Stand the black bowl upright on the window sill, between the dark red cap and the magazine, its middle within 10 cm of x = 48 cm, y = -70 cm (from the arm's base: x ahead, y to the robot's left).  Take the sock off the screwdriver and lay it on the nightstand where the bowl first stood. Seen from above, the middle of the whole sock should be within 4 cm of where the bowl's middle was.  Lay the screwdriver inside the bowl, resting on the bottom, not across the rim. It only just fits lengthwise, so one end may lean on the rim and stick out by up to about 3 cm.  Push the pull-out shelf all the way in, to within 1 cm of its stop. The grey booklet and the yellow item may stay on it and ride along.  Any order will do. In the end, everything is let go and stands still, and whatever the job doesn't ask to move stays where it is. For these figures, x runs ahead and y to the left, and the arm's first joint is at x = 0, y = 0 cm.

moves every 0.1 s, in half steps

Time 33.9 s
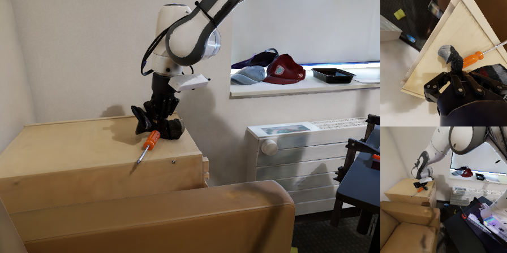C521 R478578454483598505439493421015e585454418

R507502490
R507504490
R507504490
R507504492
R506504494
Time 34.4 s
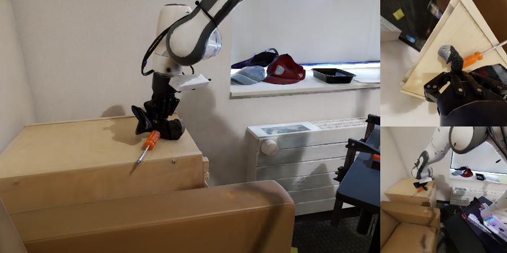C521 R478578454483598504439493421015e585453418

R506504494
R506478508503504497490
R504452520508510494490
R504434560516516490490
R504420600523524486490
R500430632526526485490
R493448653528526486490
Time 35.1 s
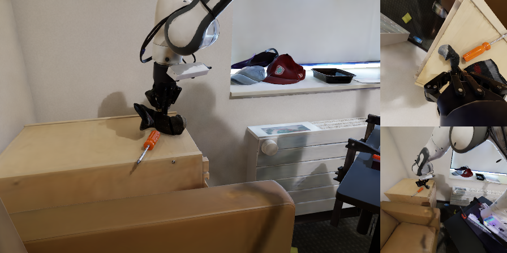C521 R480570466488599512431500427011e586452418

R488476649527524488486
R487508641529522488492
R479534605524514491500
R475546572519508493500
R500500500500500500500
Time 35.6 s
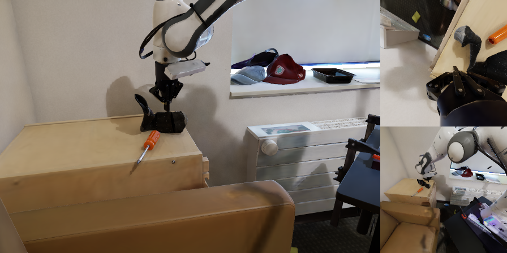C521 R482573485494598520425509435000e584460423

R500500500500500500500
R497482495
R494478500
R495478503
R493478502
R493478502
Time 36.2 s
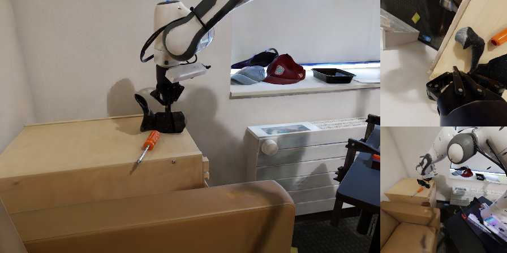C521 R483574484495598519425509435000e584461423

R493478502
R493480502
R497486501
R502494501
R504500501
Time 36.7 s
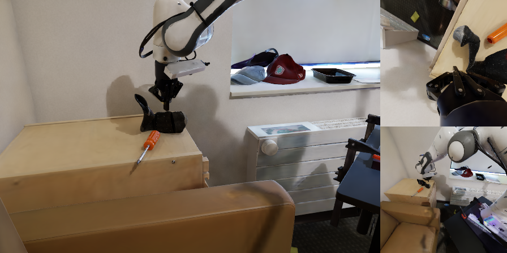C521 R481571484493598519425508435000e584460423

R504502501
hold
hold
hold
hold
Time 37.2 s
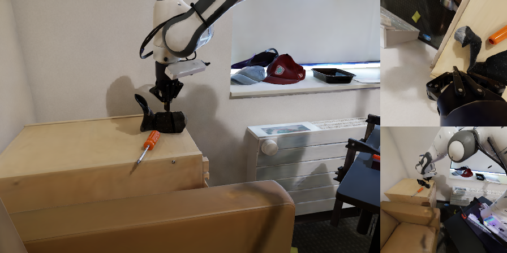C521 R482572484494598520425509434000e585459423

R501478496495496503525
R503454490492492506525
R504436468484484512540
R508426448478478516534
R512448422474476517524
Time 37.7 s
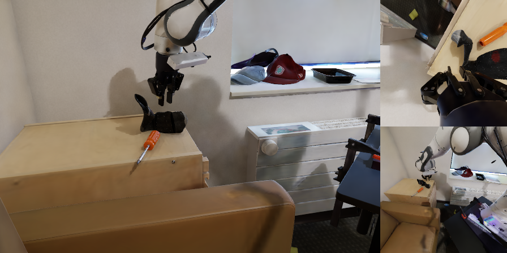C521 R481564480488598514430502428039e587452424

R513474406473476519514
R515494421479482514500
R510526442484490510500
R506546468489496507500
R498552487492498506500
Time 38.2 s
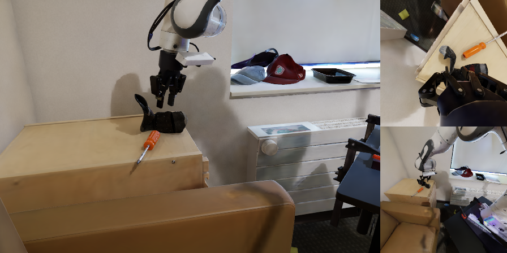C521 R482565466482598503438491422048e590444424

R491552501494500506500
R486550510496502505500
R482546515496502505500
R480540517496502505500
R477532518496502505500
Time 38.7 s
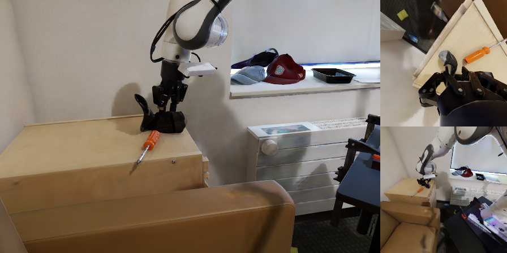C521 R484571465483598502439491421048e589447424

R473528519498502508500
R473528519498502508500
R473530519496502507500
R474532517496504505500
R475526519496504505460
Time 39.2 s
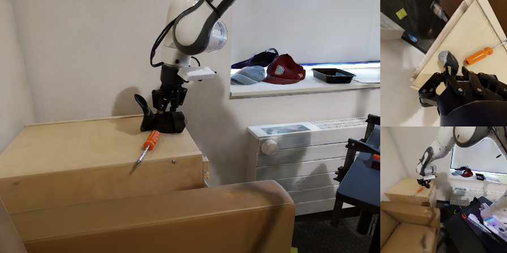C521 R483574465482598502439491421046e588449425

R475520519496504505460
R475516519496504505460
R477512518496504505466
R479512519496504505477
R480512517496504505484
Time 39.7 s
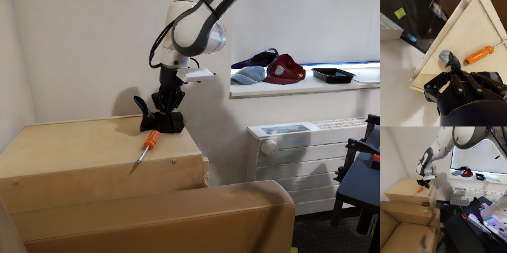C521 R482575465481598502438490422015e588451425

R482514515499502504485
R488512513499500502485
R493512508499500502486
R499512504
R502512501
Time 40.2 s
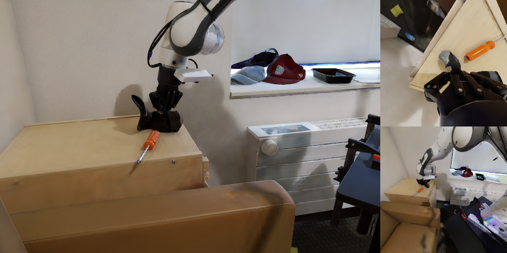C521 R479575467479598501438487423014e587453426

R504512499
R504512499
R504512499
R504512499
R504512499
R506512500
R507512498
R507512498
R507510498
R507512498
R506504502506504494490
R505496506511508491490
R504486508519514487490
R505478510524518485490
R505472512527520481490
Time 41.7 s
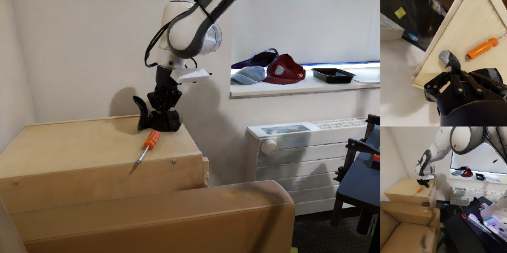C521 R479575468483598507434494426014e586454422

R502464513529522482490
R500460519528522484490
R500458525530522486490
R503462530531522487490
R504466535531522487490
